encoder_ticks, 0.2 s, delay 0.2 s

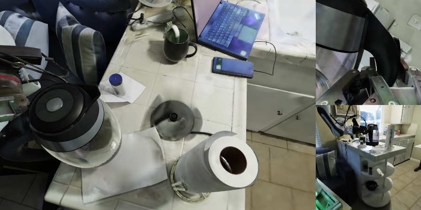R joints 22 -4 -6 -137 -98 98 -78, 562 -99 552, 45 -89 0, -76 -39 52, 37. Camera 834 -187 876, 2 45 -89, 100 -3 1
2298,2001,1983,489,929,3158,1159,37

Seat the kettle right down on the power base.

2296,2011,1985,498,928,3155,1160,0
